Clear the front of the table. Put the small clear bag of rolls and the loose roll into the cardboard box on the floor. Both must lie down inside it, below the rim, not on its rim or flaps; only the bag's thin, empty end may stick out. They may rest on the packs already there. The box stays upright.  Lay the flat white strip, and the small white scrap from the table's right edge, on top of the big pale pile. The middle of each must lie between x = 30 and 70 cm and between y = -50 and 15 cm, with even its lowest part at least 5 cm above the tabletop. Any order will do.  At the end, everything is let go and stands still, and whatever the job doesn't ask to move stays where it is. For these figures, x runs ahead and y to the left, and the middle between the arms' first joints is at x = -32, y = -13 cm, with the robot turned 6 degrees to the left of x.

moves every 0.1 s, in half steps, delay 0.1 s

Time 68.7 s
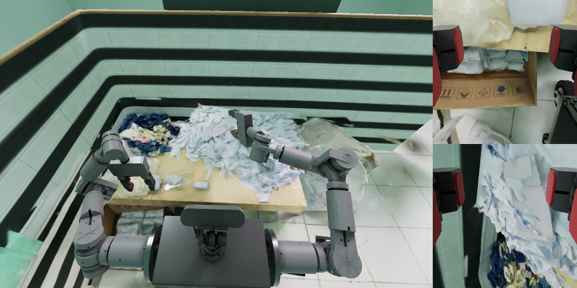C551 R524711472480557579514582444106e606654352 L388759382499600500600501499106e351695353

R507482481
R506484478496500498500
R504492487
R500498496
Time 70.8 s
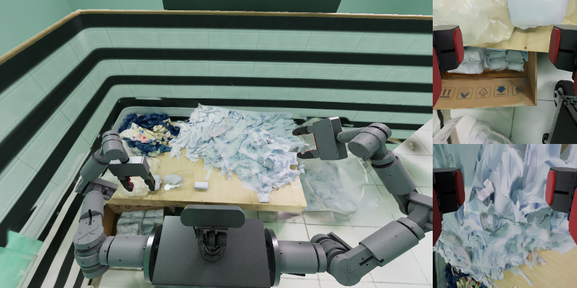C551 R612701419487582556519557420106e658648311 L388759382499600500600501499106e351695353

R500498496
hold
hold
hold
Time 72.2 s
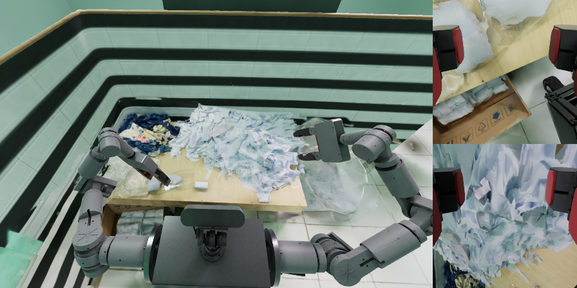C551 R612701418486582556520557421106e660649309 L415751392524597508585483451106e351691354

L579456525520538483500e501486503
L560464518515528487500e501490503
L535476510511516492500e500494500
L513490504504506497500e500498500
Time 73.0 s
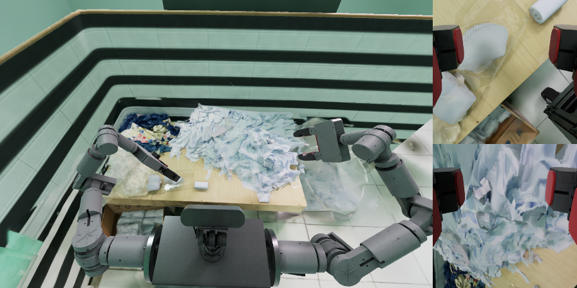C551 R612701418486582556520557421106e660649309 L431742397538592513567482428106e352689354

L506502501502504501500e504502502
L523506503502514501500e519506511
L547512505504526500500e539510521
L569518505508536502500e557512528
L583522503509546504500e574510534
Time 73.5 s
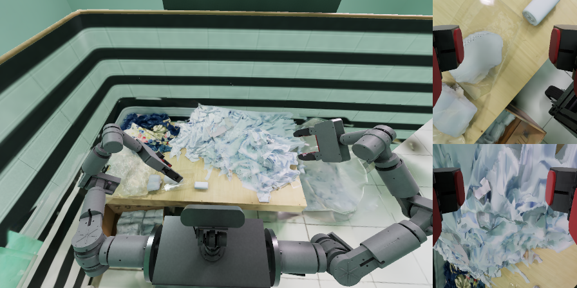C551 R612701418486582556520557421106e660649309 L438743398539592510557485419106e358690357

L594524499511552505500e588508534
L597526494511554505500e591508529
L595524489511554505500e591506523
L588522485511550505500e585504517
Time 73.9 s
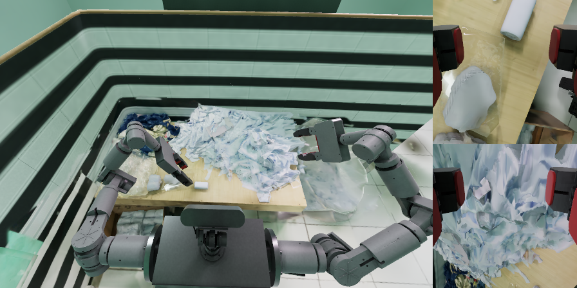C551 R612701418486582556520557421106e660649309 L454748398538592503528492405106e373692363

L575518483511544505500e574502512
L555514487509532504500e555502505
L533508492505520503500e532502502
L513502497502508501500e511502501
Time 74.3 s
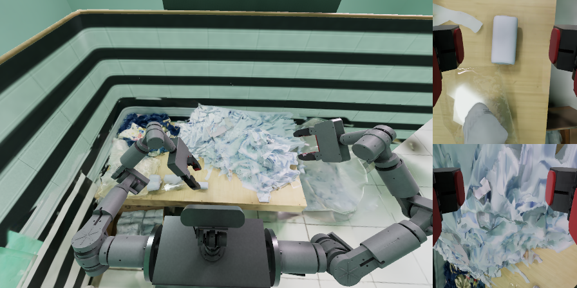C551 R612701418486582556520557421106e660649309 L471752394535594498496500400106e389692366

hold
hold
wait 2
L503512499
L506524501
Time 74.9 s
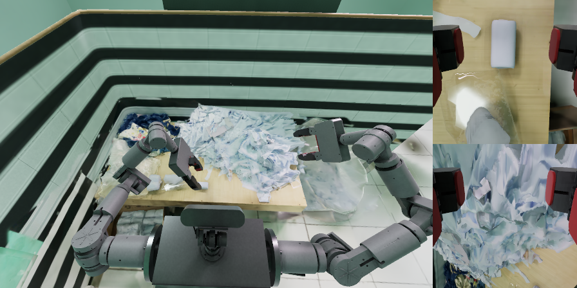C551 R612701418486582556520557421106e660649309 L472753394535594498494500400106e391692366

L506528501
L505528503e512536493
L506528501e515538492
L506528501501498498500
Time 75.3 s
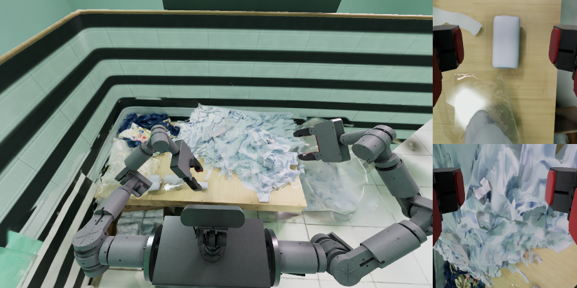C551 R612701418486582556520557421106e660649309 L472759395534594498494500400106e391696365

L504528500
L506528501
L504528502
L504528500
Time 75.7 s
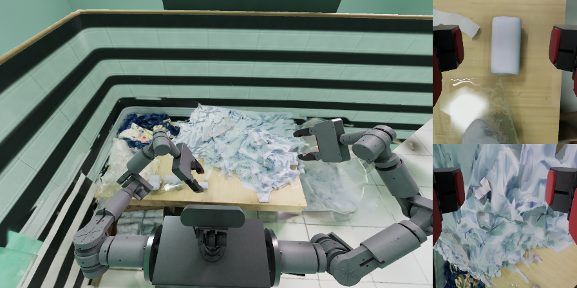C551 R612701418486582556520557421106e660649309 L474764395535594499495501400106e392702364

L503530499e509526491
L502528501e509526491
L502528501500498500492
L502528501500498500492
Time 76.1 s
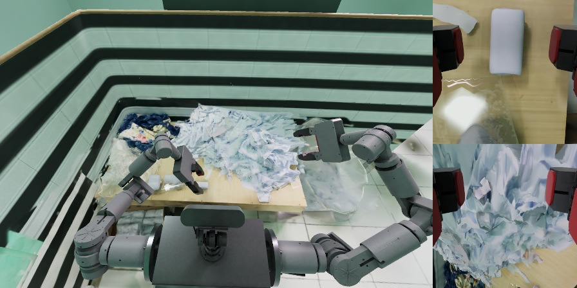C551 R612701418486582556520557421106e660649309 L474770395535594499495501400094e392707362

L502530501
L500530500500500500488
L500520500500500500476
L500512500500500500507
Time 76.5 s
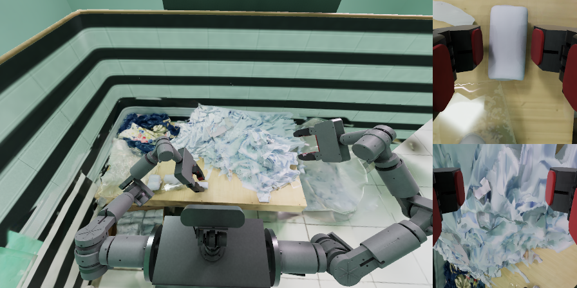C551 R612701418486582556520557421106e660649309 L475775395535594499496501400074e392710361

L500508500500500500478
L500504500500500500485
L500506500
L500508500500500500483
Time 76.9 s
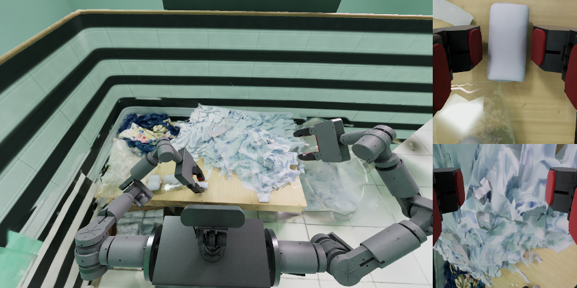C551 R612701418486582556520557421106e660649309 L475777395535594499496501400059e392711361

L500508500500500500468
L500508500500500500493
L500510500
L500512500500500500491
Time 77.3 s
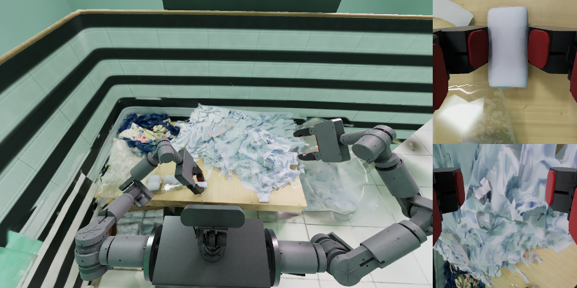C551 R612701418486582556520557421106e660649309 L475779395535594499496501400029e391712360

L500510500500500500481
L500506500500500500491
hold
L500498500
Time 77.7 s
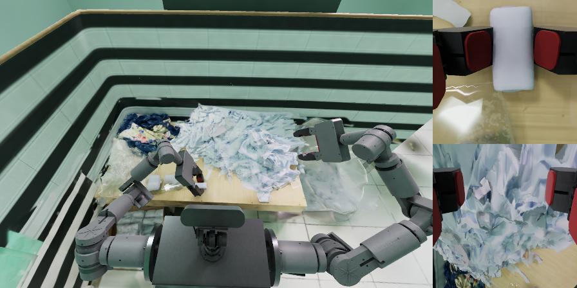C551 R612701418486582556520557421106e660649309 L475780395535594499496501400015e391713360

L500486500
L500476500
L500470500
L500470500
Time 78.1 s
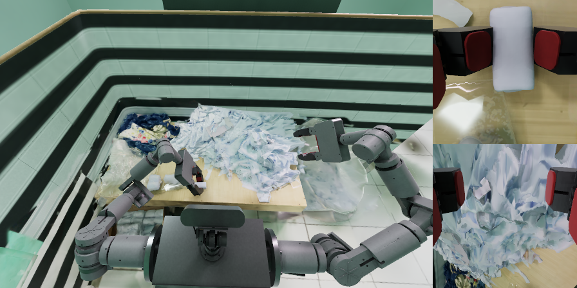C551 R612701418486582556520557421106e660649309 L474778395535594499496501400014e391711360

L500470500
L500470500
L500470500
L501470498
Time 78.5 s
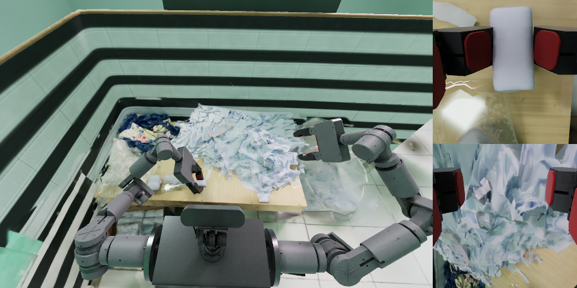C551 R612701418486582556520557421106e660649309 L474772395535594499496501400014e392708362

L500482500
L500496500
hold
hold
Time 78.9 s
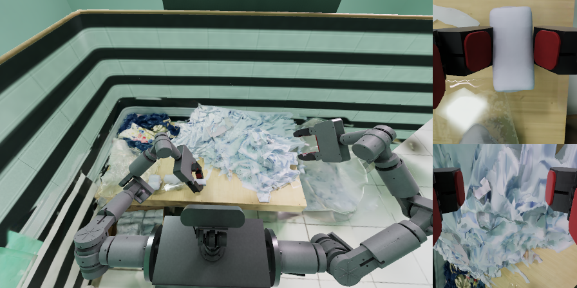C551 R612701418486582556520557421106e660649309 L474768395535594500496501400014e392706362

L496502494499502497497e487504498
L481508475495512491497e454514493
L461512452492522480497e411524481
L446506433491528473497e378530467
L437496420494532471497e363524453
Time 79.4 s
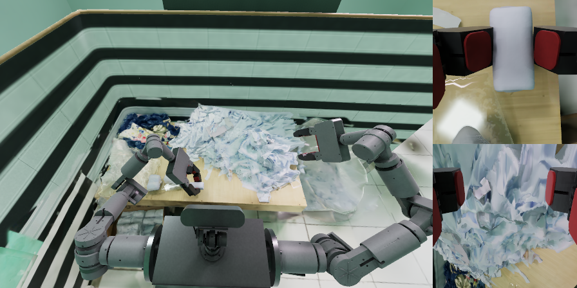C551 R612701418486582556520557421106e660649309 L469770388543590492484498401013e380709360

L439482412498532468497e364512442
L444472415501526471497e377502437
L457470430502520479497e406494447
L476480455503512486497e443492466
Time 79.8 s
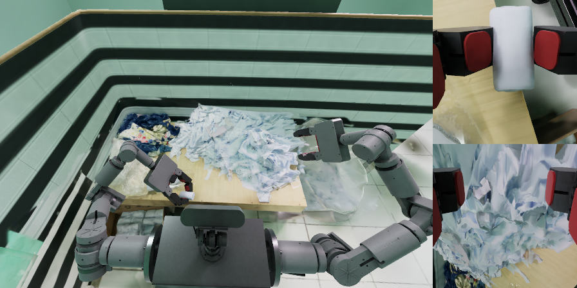C551 R612701418486582556520557421106e660649309 L457766371557579480463503407013e355711349

L491492482501504494497e477498484
L498498495
hold
hold
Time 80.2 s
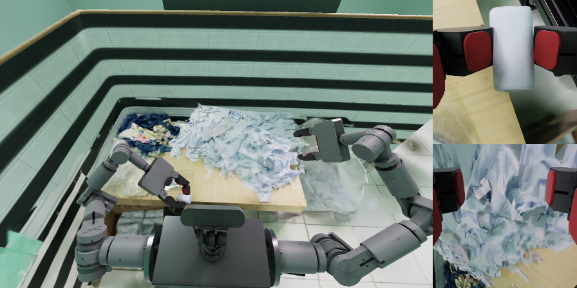C551 R612701418486582556520557421106e660649309 L455764367560577478460505408013e348711345

hold
L495504497e495498497
L484516488498500499497e478494485
L469532476496500500497e459488471
L455544465492500498497e442480458
L443554452489498499497e429468445
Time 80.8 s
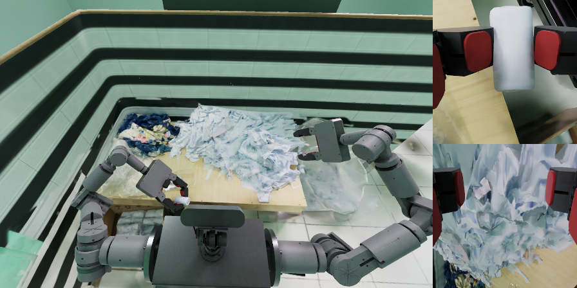C551 R612701418486582556520557421106e660649309 L451768364561576477460504408013e342709340

L433558441489496499497e423456433
L425560434489494499497e423442426
L419560434488490501497e430426425
L414558435487486505497e441414429
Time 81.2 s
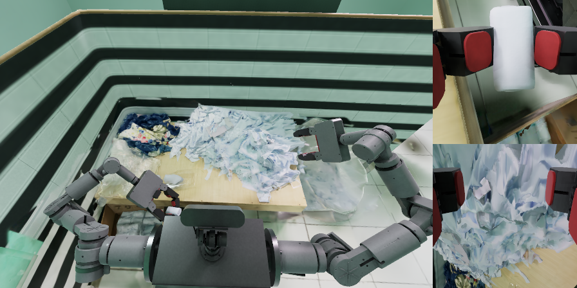C551 R612701418486582556520557421106e660649309 L437780352562574473463498407013e328699327

L412552439488484505497e454406435
L411548445492482507497e466402441
L412544452493480510497e479404452
L415538460494482513497e491412464
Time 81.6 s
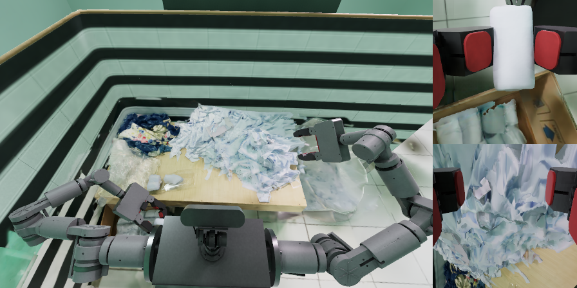C551 R612701418486582556520557421106e660649309 L418791340562575475474490404013e318680314

L425530467496486513497e499424475
L442522478499488511497e502444483
L465510494502492505497e503466488
L487504500e502488496
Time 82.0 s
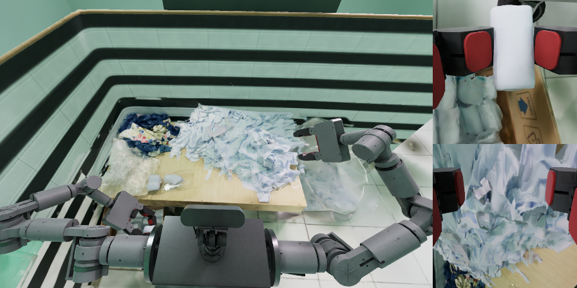C551 R612701418486582556520557421106e660649309 L404797333558579479484485402012e318666309

hold
hold
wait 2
L496514505501500503497e500508504
L480552519503496508497e499522511
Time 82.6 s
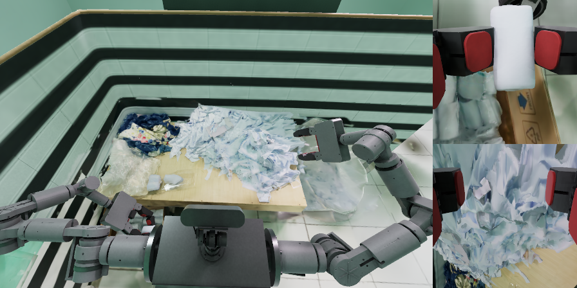C551 R612701418486582556520557421106e660649309 L403798334558579480485486402012e318666309

L464598533509492513497e500538518
L454630540512490517497e499550520
L456642536514490516497e500562518
L464634529516492512497e501564512
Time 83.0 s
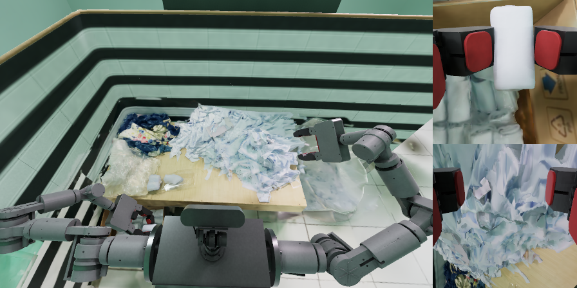C551 R612701418486582556520557421106e660649309 L396818341551585489492492401012e318673312

L475614519515494510497e500558504
L486586511513496506497e500546500
L496550505510498503497e501528498
L499518502e499510497
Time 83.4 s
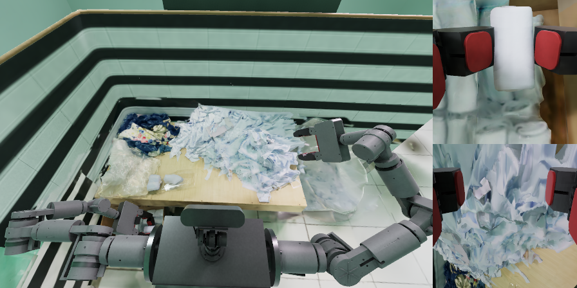C551 R612701418486582556520557421106e660649309 L391839345546589500496501400012e318684313

L500504500
hold
hold
hold
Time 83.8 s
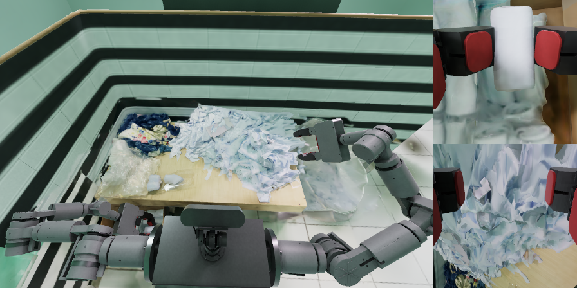C551 R612701418486582556520557421106e660649309 L392841345546589501497503400012e318685313

L500508500
L500516500
L498520499
L500520500
L500520500e500530487
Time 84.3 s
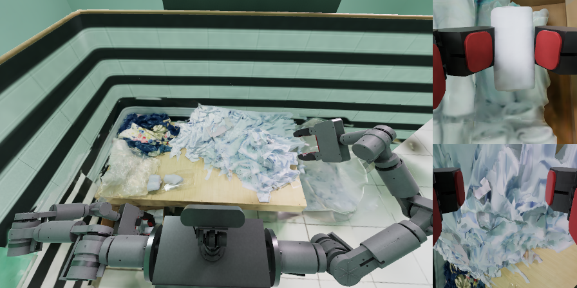C551 R612701418486582556520557421106e660649309 L391844345546589501497503400012e318688312

L500520500e499530484
L501512494498500499517
L502498496498500499517
L499492497500500500537
